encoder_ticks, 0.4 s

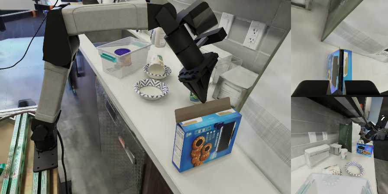R joints -18 110 118 -56 10 -36, 437 -196 181, 58 -37 -73, 9 -86 50, 1. Camera 111 -522 463, 35 75 -56, 92 -37 9
1846,3295,3389,1412,2159,1638,1

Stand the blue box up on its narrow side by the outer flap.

1847,3301,3392,1416,2163,1640,0
